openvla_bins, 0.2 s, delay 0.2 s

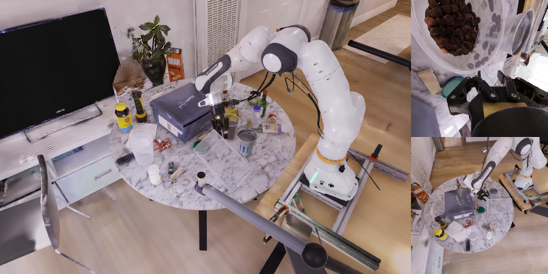R 88 -1 1385, 20 98 9, 44 -1 -90, 52. Camera 1074, 0 -71 -70

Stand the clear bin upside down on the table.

128 128 128 128 128 128 151
